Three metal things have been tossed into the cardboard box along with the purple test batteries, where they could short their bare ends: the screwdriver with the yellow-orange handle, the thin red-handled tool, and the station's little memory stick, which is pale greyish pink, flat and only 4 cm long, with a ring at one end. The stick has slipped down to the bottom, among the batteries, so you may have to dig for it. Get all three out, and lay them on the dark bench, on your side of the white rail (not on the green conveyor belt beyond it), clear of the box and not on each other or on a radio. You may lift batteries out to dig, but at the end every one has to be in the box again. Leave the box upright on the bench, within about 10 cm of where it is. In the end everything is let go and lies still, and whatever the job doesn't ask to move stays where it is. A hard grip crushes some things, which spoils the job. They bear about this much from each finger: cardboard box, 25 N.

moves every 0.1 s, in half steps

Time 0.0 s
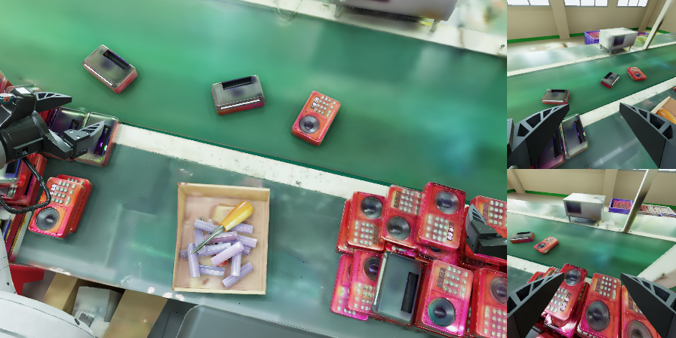C569 R599673299500559581600498502089e611595180 L426670344550558564580498440090e423660235

L496500501500500502500e496498499
L488500501502502508500e487494499
L474498502502504518500e473488498
L460496505503506528500e461482499
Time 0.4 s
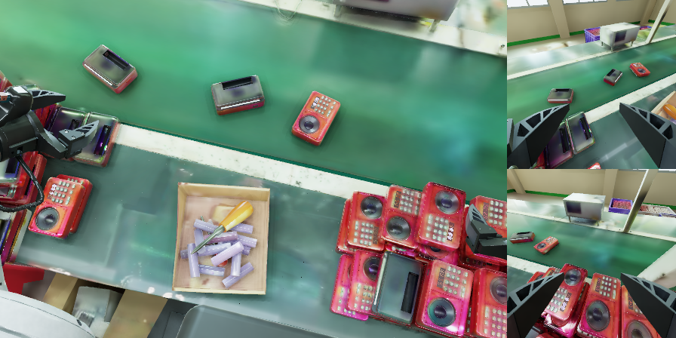C569 R599673299500559581600498502089e611595180 L423670344547560564579503439090e421659234

L450490508504508536500e448474498
L443484511506510544500e438464498
L438478515506514550500e428454499
L439470519507520556500e423444504
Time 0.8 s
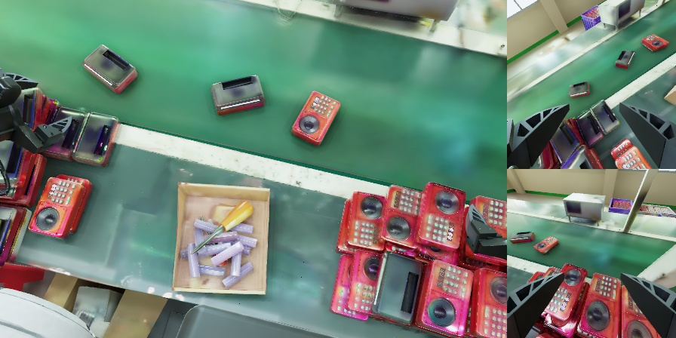C569 R599673299500559581600498502089e611595180 L410666347530570564567533433090e407650235

L444462524508524562500e420434509
L454454531507528564500e419422513
L470446538507534566500e421412523
L488442544510542568500e427402530
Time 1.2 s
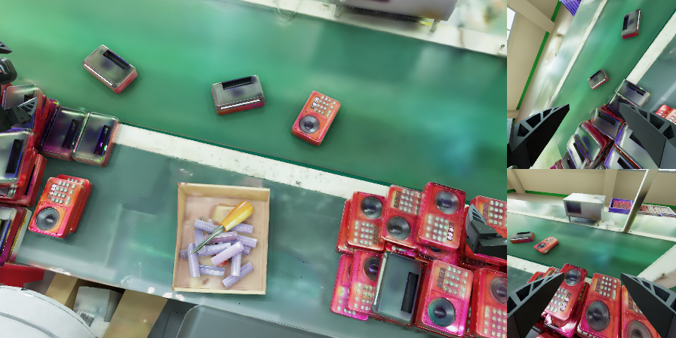C569 R599673299500559581600498502089e611595180 L402657353512575565535558427090e393637237

L511444547508548568500e435396538
L534452549505552567500e444388550
L563460549503558565500e457386560
L588476543501564564500e471386570
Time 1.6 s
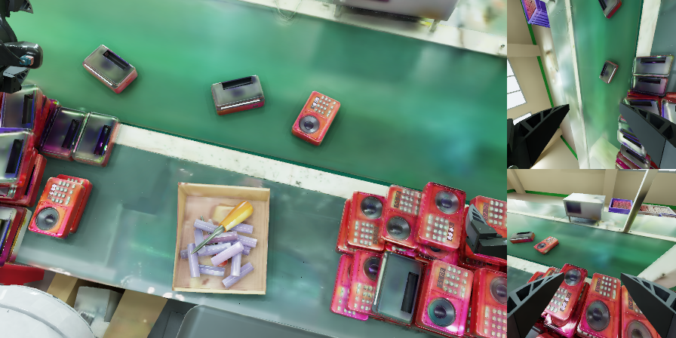C569 R599673299500559581600498502089e611595180 L410645365502574568469565430090e381613249

L611492535500570560500e488388579
L628512521495574557500e502392586
L641534504490576554500e518398594
L649554485487576548500e534410599
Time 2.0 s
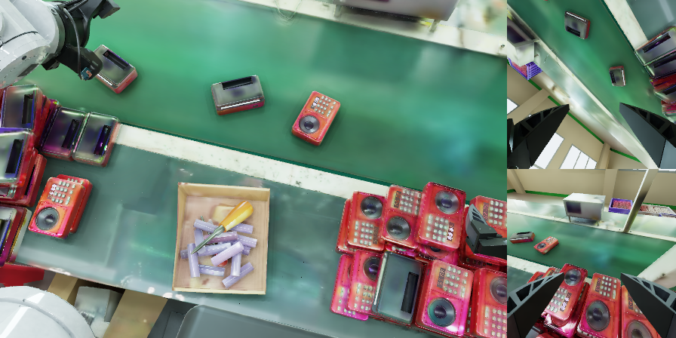C569 R599673299500559581600498502089e611595180 L437648369508577563417540461090e383592266

L651574462484578545500e548420600
L642584442481578541500e560430597
L633592421476574539500e570444594
L617598402475572535500e577458591
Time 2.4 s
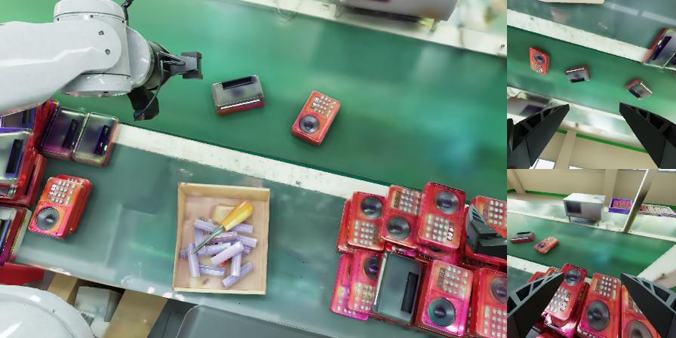C569 R599673299500559581600498502089e611595180 L466665356514588545401511509090e395579285

L603598389474570531500e581470582
L583596382472564529500e583480575
L566588380471560525500e586490566
L550580379473554523500e581496557
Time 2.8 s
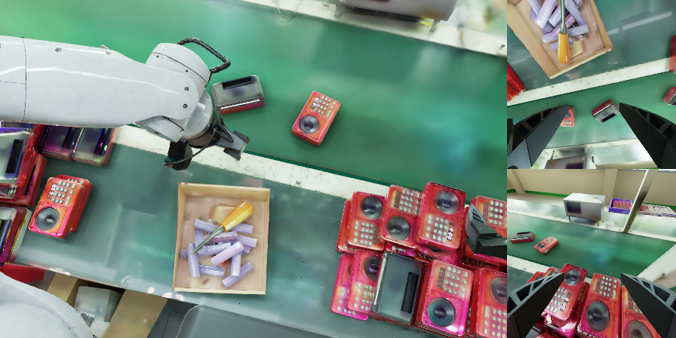C569 R599673299500559581600498502089e611595180 L481681335512597523412500547090e409575298

L533568387476548522500e575502548
L523556396479542517500e566506538
L514546410481534515500e558508529
L506536429484528512500e548508521
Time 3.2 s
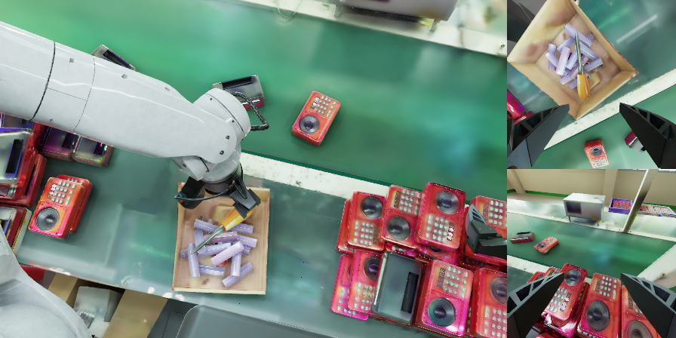C569 R599673299500559581600498502089e611595180 L486693313503600504432499573090e423575306

L505524450490520509500e534506514
L501514469493512506500e521504509
L501506485497504503500e509502504
hold
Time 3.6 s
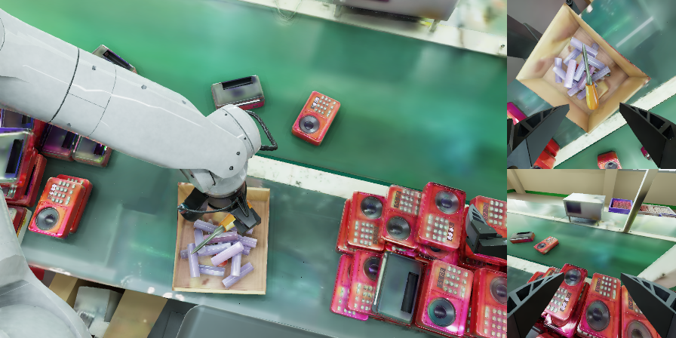C569 R599673299500559581600498502089e611595180 L486696307500600500437500578090e427576308

hold
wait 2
L500504502499498502494
L502508501497496503494
L506518501492494508480
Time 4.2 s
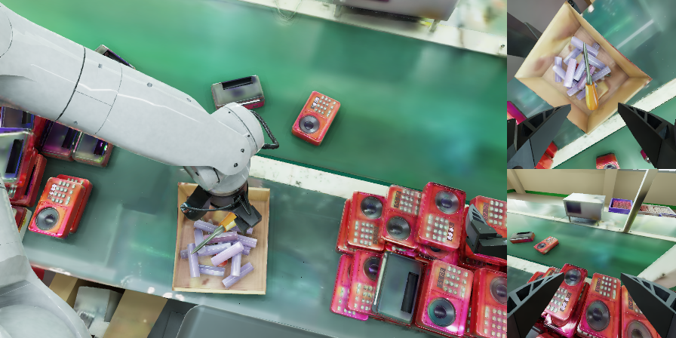C569 R599673299500559581600498502089e611595180 L487697307498600497435501576081e430577309

L508528500489490513483e563502516
L509534504487488513475e576502517
L507534503487488515483
L502542501493492512485
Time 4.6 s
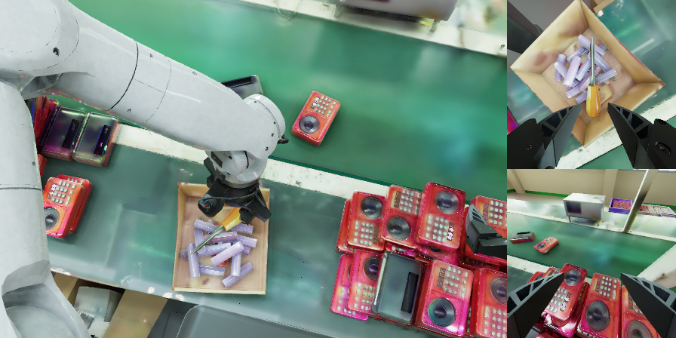C569 R599673299500559581600498502089e611595180 L489703308489599488429501570051e442579312

L499550496496496507492
L493552489495498505500e545520506
L491552490e546512503
L490538494
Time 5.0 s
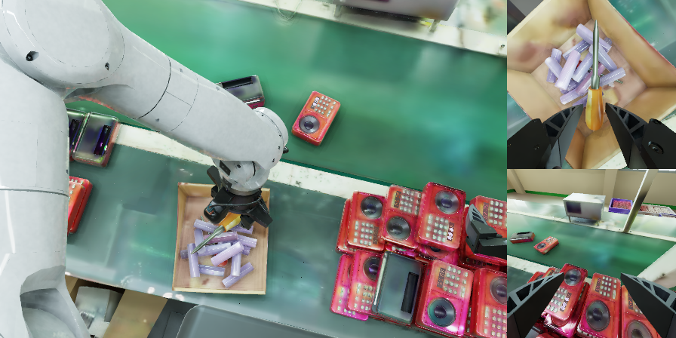C569 R599673299500559581600498502089e611595180 L488713307487598486428500569046e450583313

L491528496
L495518497
L495510497e532486497
L498504499500500500460e538478495
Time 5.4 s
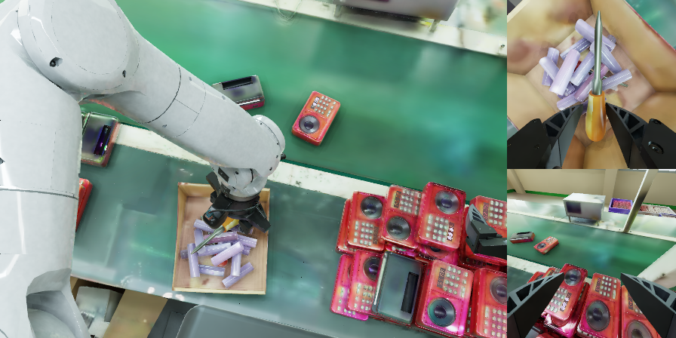C569 R599673299500559581600498502089e611595180 L488716306487598485427501569038e453584313

L495498505502502501460
L499500502502500500470
L500500500500500500473
L498500500500500500473e508494498
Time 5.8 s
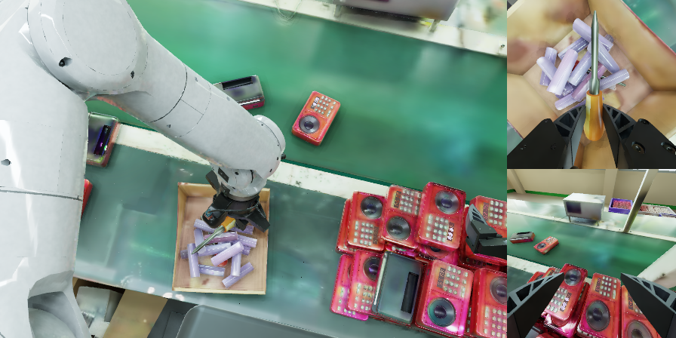C569 R599673299500559581600498502089e611595180 L487716306487598486428500569029e456583313

L498500500500500500473
hold
hold
hold
L500494500
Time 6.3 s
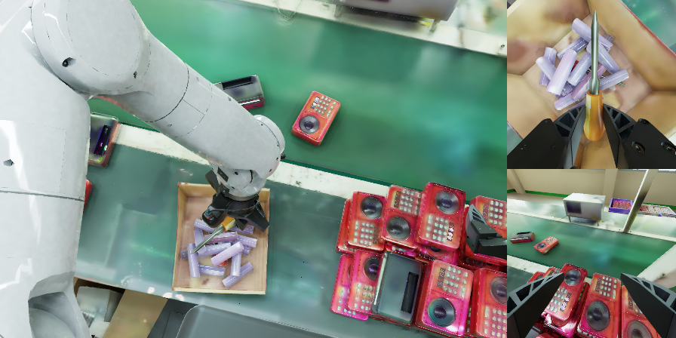C569 R599673299500559581600498502089e611595180 L487716306487598486428500569029e456581312

L500490500
L502474501
L503460503e512456489
L500444510e507440484
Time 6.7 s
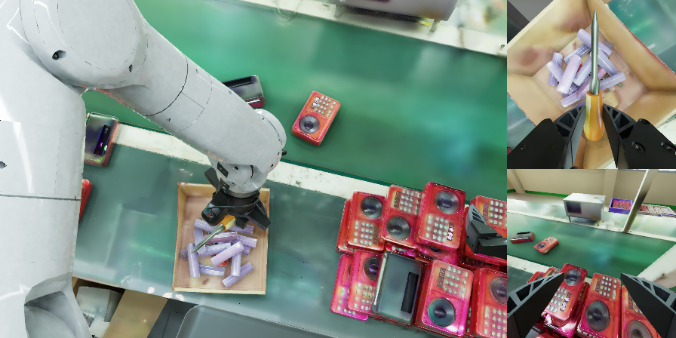C569 R599673299500559581600498502089e611595180 L487710306487598485428501569029e456576311

L493434514
L476434510
L458438506
L460456503
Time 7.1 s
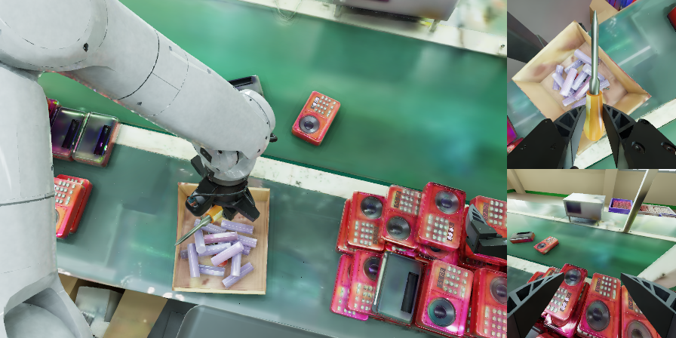C569 R599673299500559581600498502089e611595180 L482698307486598486428500569029e451565308

L472472505
L486488501
L496496501
hold
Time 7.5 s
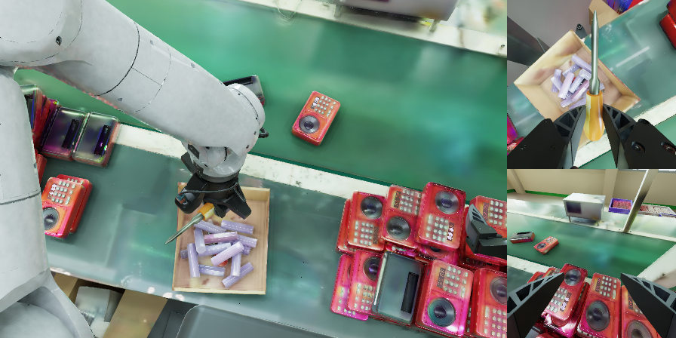C569 R599673299500559581600498502089e611595180 L479696307487598486428500569029e448562306

hold
L489500505503498497490
L477500506507494496490
L452498507515486492490
L433496514522482489490
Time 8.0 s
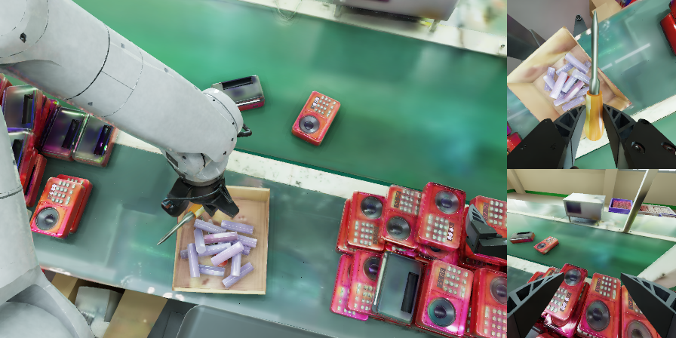C569 R599673299500559581600498502089e611595180 L473696309492599494424498565029e440560305

L419494513523480486490
L416494512525478484490
L416498512525476484490
L418504511523476482490
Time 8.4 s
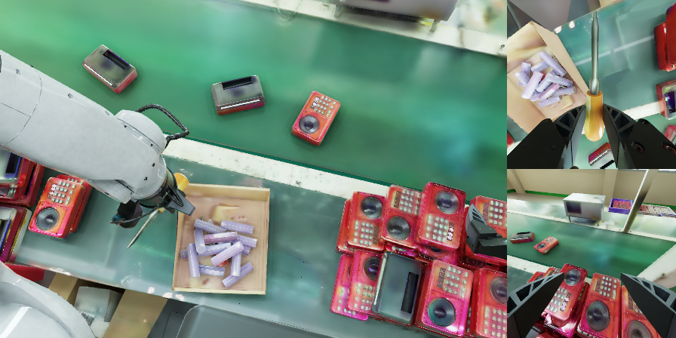C569 R599673299500559581600498502089e611595180 L458695312502599510416496554029e423558298

L424512510521478483490
L430520506519480483490
L450550504510488489490
L465580500505492495490
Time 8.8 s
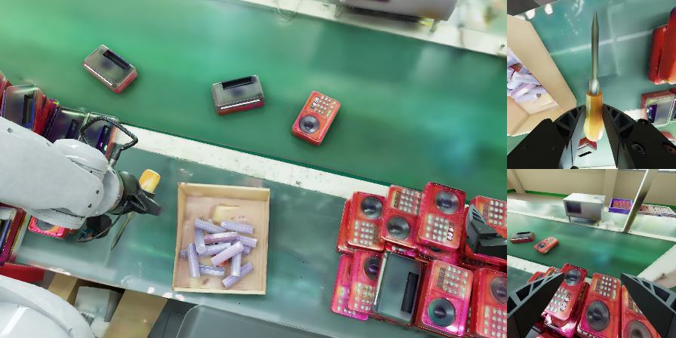C569 R599673299500559581600498502089e611595180 L445702315511596525409499542029e409564293

L483594496e480592527
L489596486e490594529
L495576489
L495558487
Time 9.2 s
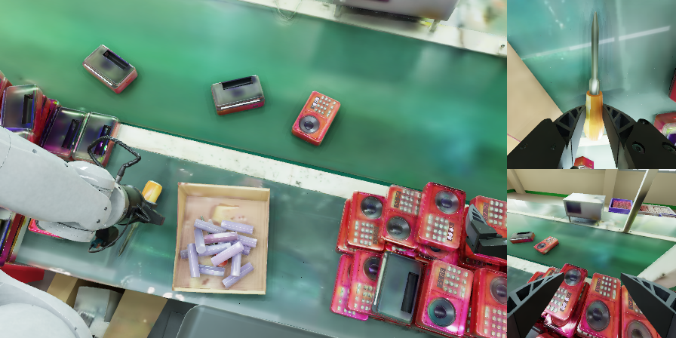C569 R599673299500559581600498502089e611595180 L443718315511596526409500541029e407579298

L498534492
L499518496
L500506500500502500518
L500500500500500500518
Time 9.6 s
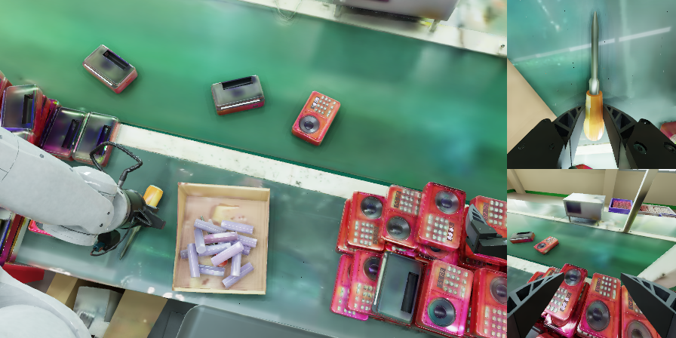C569 R599673299500559581600498502089e611595180 L443721314511596525409500541030e408583299

L500500500500500500514
hold
hold
hold
L498488500
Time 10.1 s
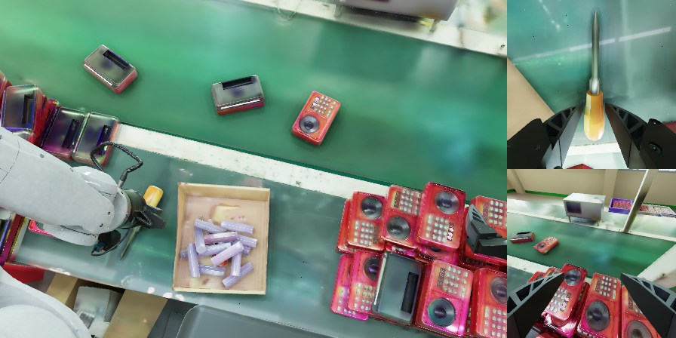C569 R599673299500559581600498502089e611595180 L443721314511596525409500541045e408583299

L500474500
L504442501496488499500
L507414503491476496500
L535410508488456495500
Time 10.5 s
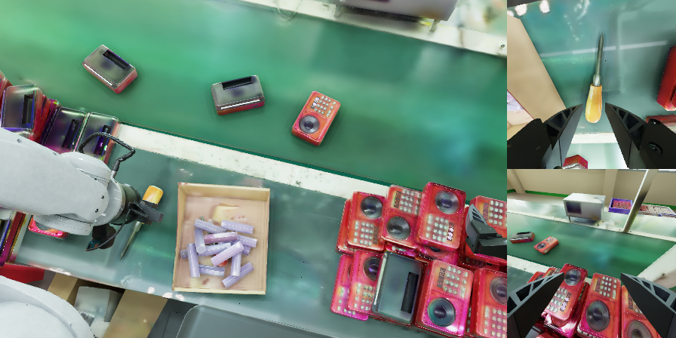C569 R599673299500559581600498502089e611595180 L442711312509597521406502533045e405574294

L560420509482442494500
L591448501480440494507
L605472500483440498507
L605494485480442501507
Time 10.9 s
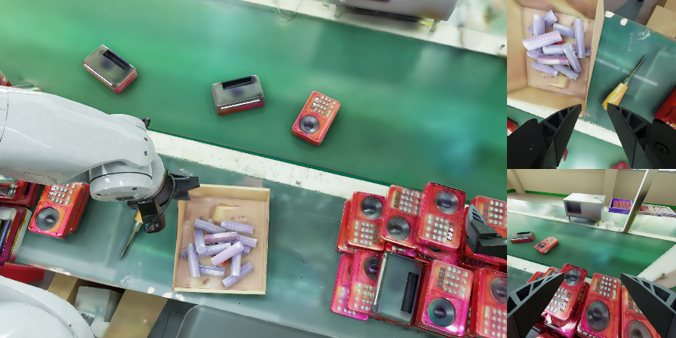C569 R599673299500559581600498502089e611595180 L460699312503600509402505480052e407573296

L601502482480444503500
L572504485486462503500
L546504487490478502500
L521504493494490501500
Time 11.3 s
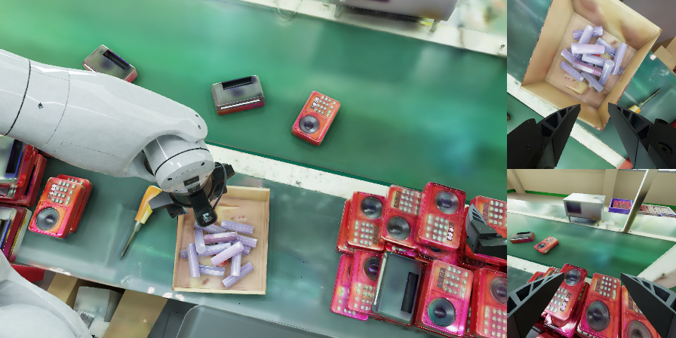C569 R599673299500559581600498502089e611595180 L473700310500600500411500455054e416578303

L508502498
hold
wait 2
L500506500500500500495
L502510500500500500495
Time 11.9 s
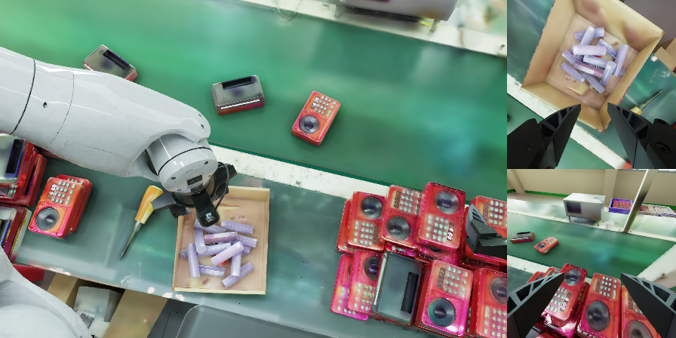C569 R599673299500559581600498502089e611595180 L473700309500600499411500455051e417578304

L502522501500500500478
L503532503502500500481
L500538502500500500471e531510517
L500540500500500500480e537506518
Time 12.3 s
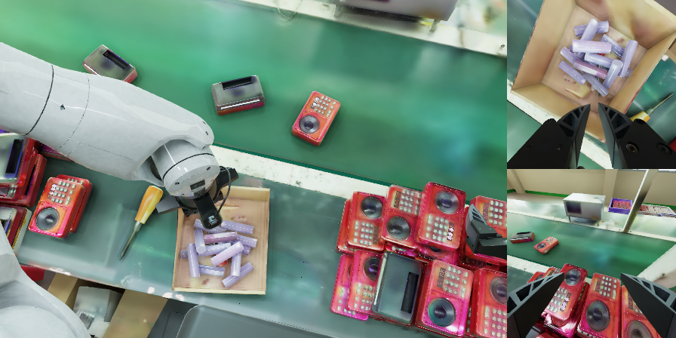C569 R599673299500559581600498502089e611595180 L474707310501600500411501455018e421581306

L499542502500500502483
L500546500499500502492
L500552498498500500493
L501552496
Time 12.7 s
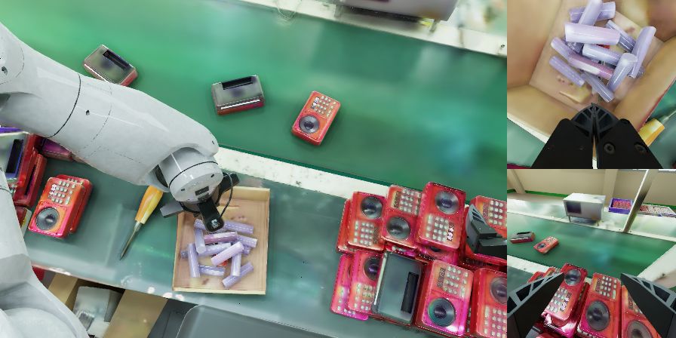C569 R599673299500559581600498502089e611595180 L474714311500600500411500454000e426585309

L499542496e543512515
L499532496e546500514
L497518503
L498510500
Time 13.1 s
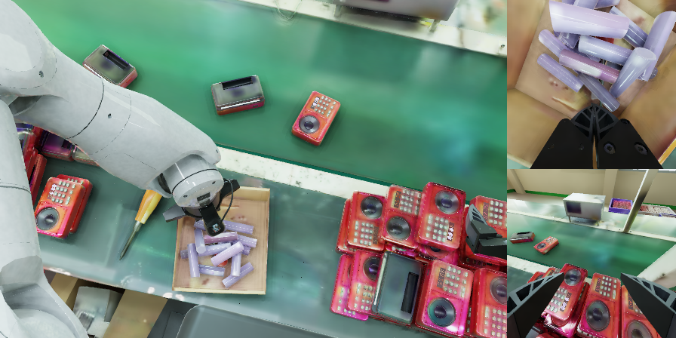C569 R599673299500559581600498502089e611595180 L474721311500600500411500455000e433587311

L500506498500500500521
L500502498500500500521e528486506
L501502498498500500515e532482505
L499500496496502501500
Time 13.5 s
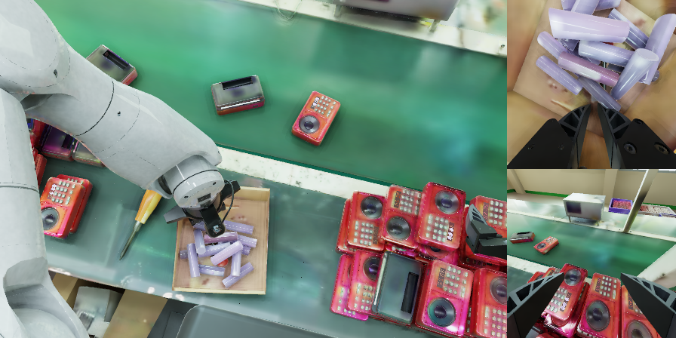C569 R599673299500559581600498502089e611595180 L474722310501600498411500455021e436586312

L504500491490500494500
L507500484484500492500
L505500485481498490500e508492500
L506500482481498490500e515492503
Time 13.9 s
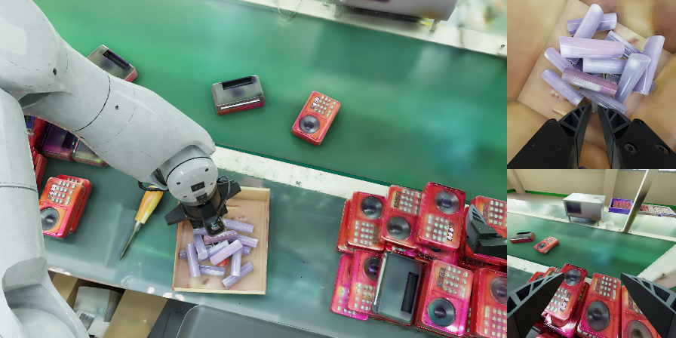C569 R599673299500559581600498502089e611595180 L476722306507599487411501454021e435585312

L500500490489502496500
L501500494493500497500
L501500496
Le509496502
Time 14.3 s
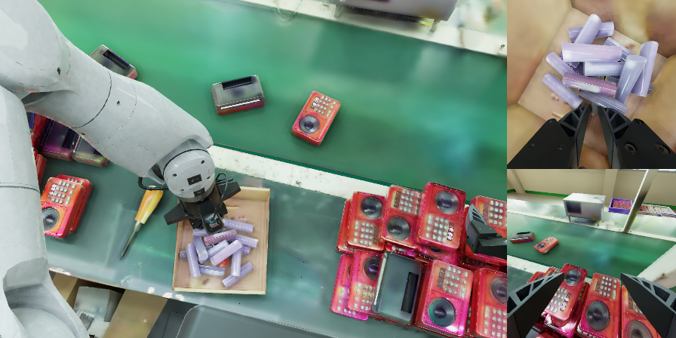C569 R599673299500559581600498502089e611595180 L477722305510598482411500455021e437585312

Le509496502
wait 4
L500502500
hold
Le523492503
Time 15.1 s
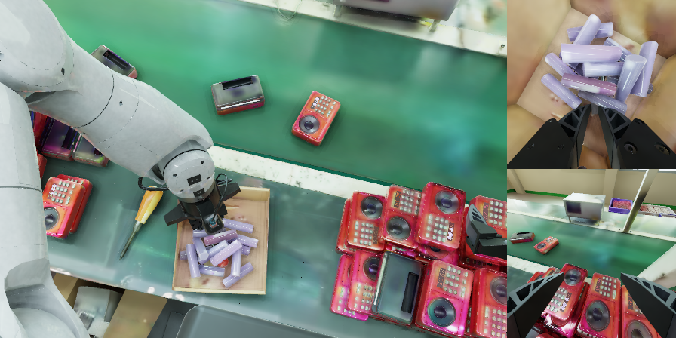C569 R599673299500559581600498502089e611595180 L476722305510598481411500454021e438584312

L500502500500500500479e527490502
L498500500500502502479
L500500502500500500490
L500500502500500500490
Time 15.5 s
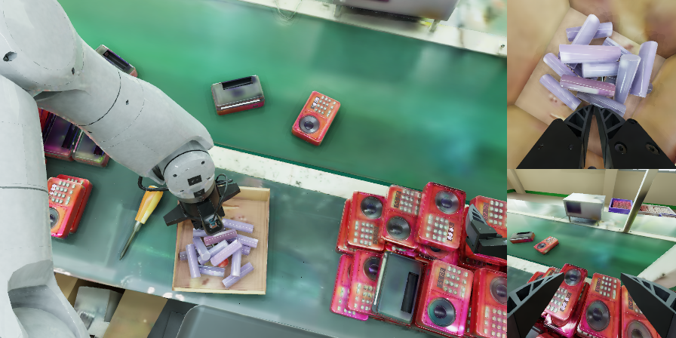C569 R599673299500559581600498502089e611595180 L476722305509598481411500455011e440583312

L500500502500500500490
hold
hold
hold
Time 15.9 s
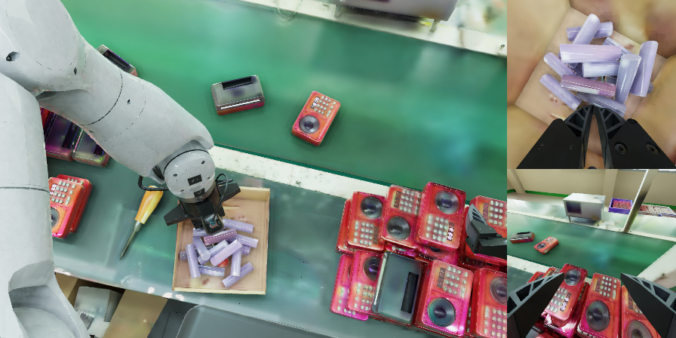C569 R599673299500559581600498502089e611595180 L476722305509598481411500455011e441583312

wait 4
L497500505504500501490
L496498509509500502490
L489492521516500507490
L483486533521500511490
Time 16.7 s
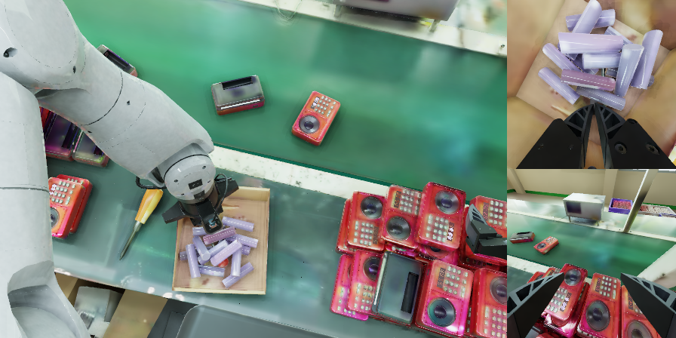C569 R599673299500559581600498502089e611595180 L474721308506599490411500454011e442580312

L486464528516502508490e521456493
L491446521512502505490e514442489
L492424518507502504490
L495410512
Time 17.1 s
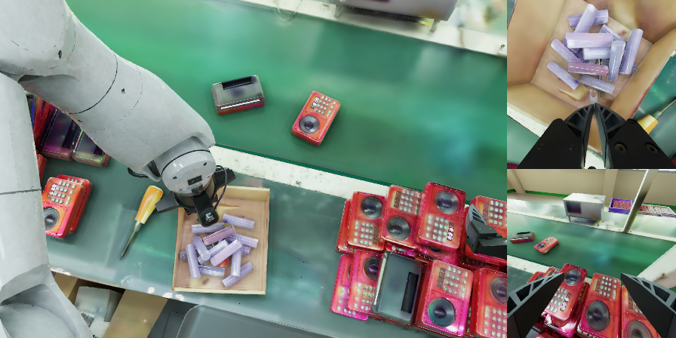C569 R599673299500559581600498502089e611595180 L472709311501600496411499455011e443570309

L496426511
L498448511
L499476504
L499492502
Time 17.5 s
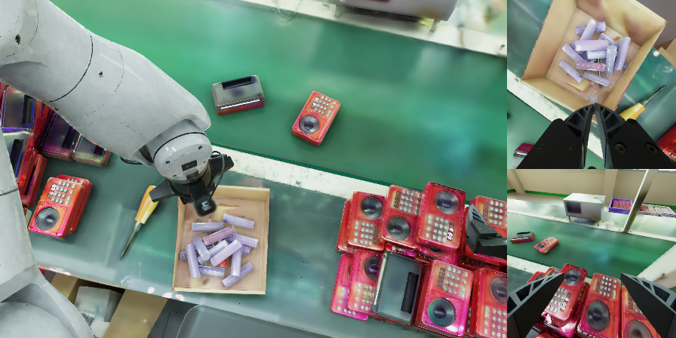C569 R599673299500559581600498502089e611595180 L472701313502600497411500455011e440562306

hold
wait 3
L486500510
L472498521498500499490
L438500550493498496490
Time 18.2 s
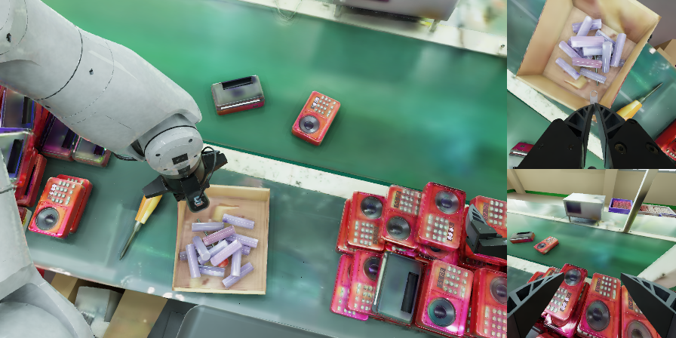C569 R599673299500559581600498502089e611595180 L470701314502600495410500456011e438561305

L412500570490498494490
L394512583491496496490
L394522583491496496490
L402546571491498496490
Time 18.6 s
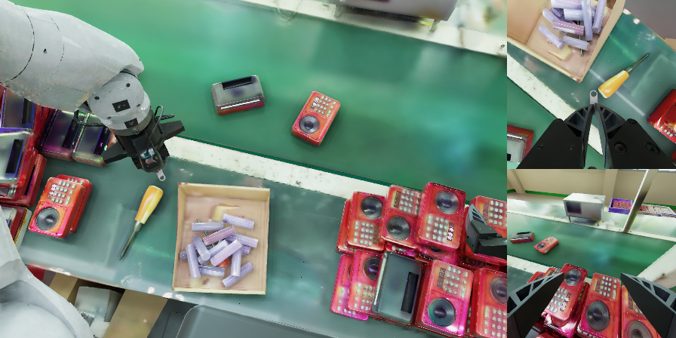C569 R599673299500559581600498502089e611595180 L451702329507599487410501456011e429566305

L414564562493498497490
L446580533
L473586515
L493566497
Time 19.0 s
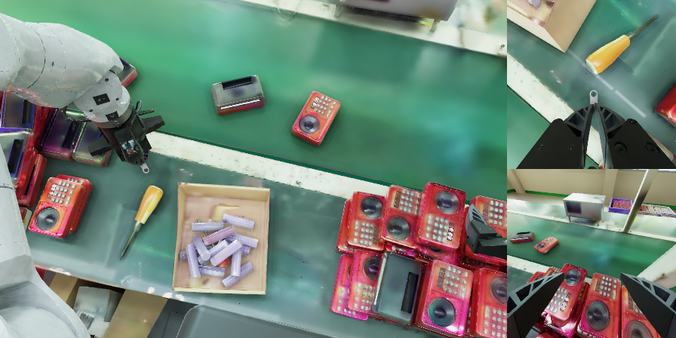C569 R599673299500559581600498502089e611595180 L439717338509598484411500454011e428582309

L499546494
L503526497
L502516500
L502506501500500500516
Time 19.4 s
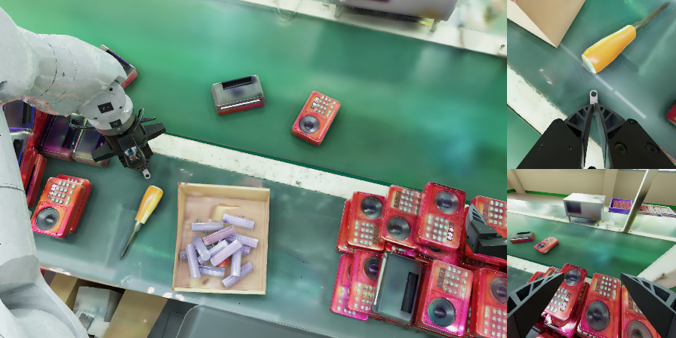C569 R599673299500559581600498502089e611595180 L439722337508598484411500454012e429587310

L502502501500500500516
L502502501500500498512
hold
hold
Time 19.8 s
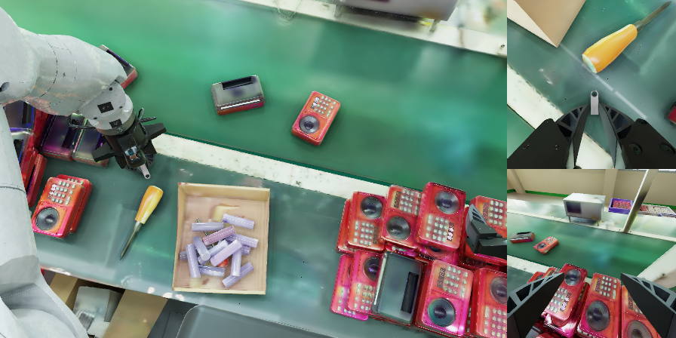C569 R599673299500559581600498502089e611595180 L439722337509598483411500454026e429587310

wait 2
L500484500
L500470500
L502434500502500501500
L505406495503500503500
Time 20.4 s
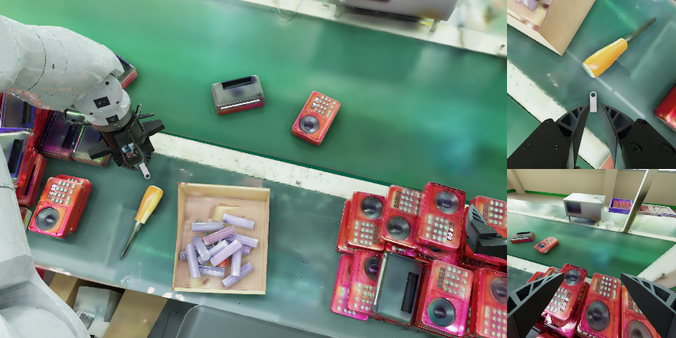C569 R599673299500559581600498502089e611595180 L439714336508598483411499455026e427580308

L530406479507498503506
L548420460511498504506
L570448430509500504508
L583472417509500504505
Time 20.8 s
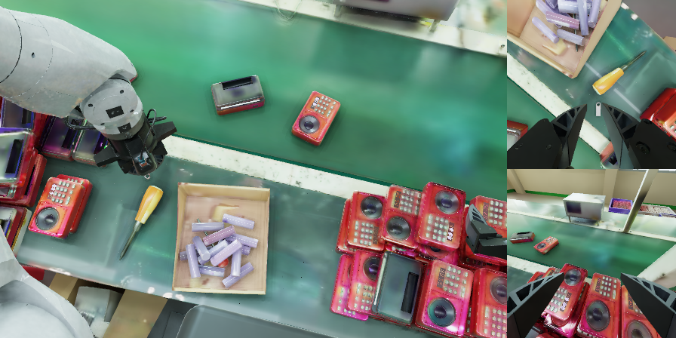C569 R599673299500559581600498502089e611595180 L449701326504599491412500453034e428564304

L587488407509500504507
L587494406509500504505
L581500409507502503506
L576504414505502503500e532512515
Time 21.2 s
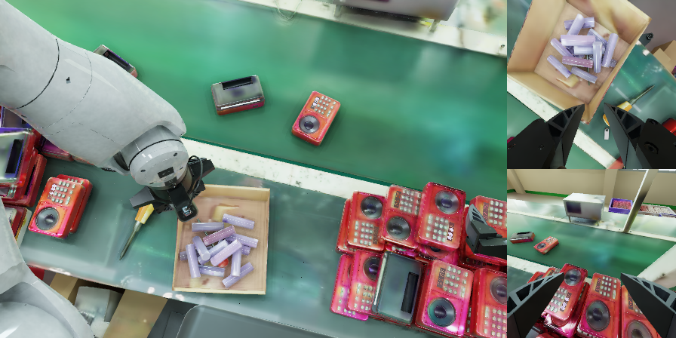C569 R599673299500559581600498502089e611595180 L466700309501600499413501451042e434561304

L552504434e524516515
L536504450500502502500
L516502480
L507502488
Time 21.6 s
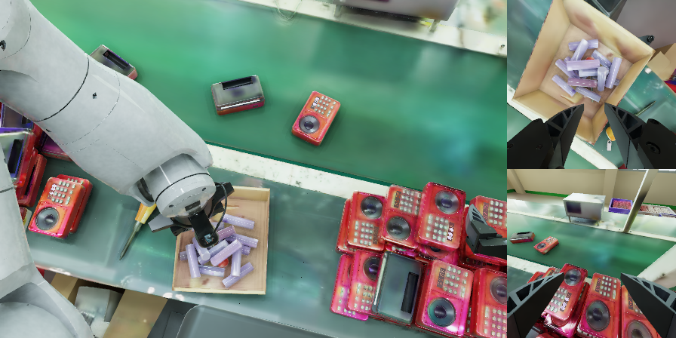C569 R599673299500559581600498502089e611595180 L472701302500600501412500452043e438563306

hold
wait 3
L500504498
L499508496
L501520494500500500479
